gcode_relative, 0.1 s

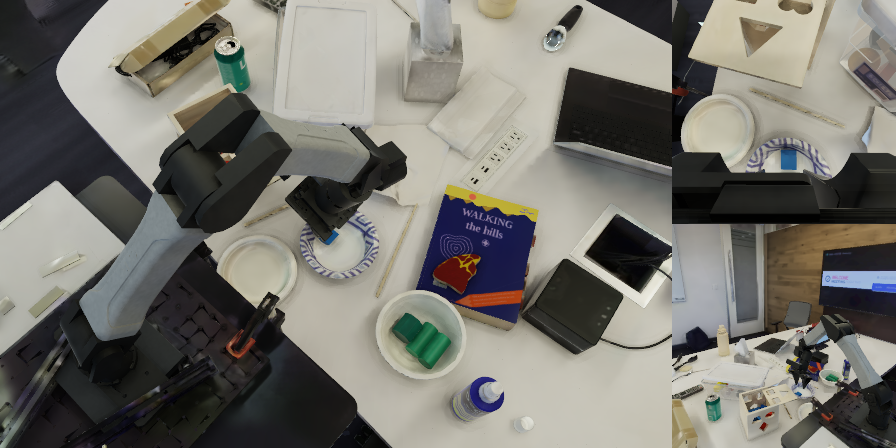R 405 -57 79, -4 47 -88, 100 1 -4, 52. Camera 86 -343 932, 34 29 -89, 65 -76 0

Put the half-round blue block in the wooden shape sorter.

G91 G1 X-4.1 Y0.4 Z-8.4 A0.3 B1.1 C-0.3 S52.9
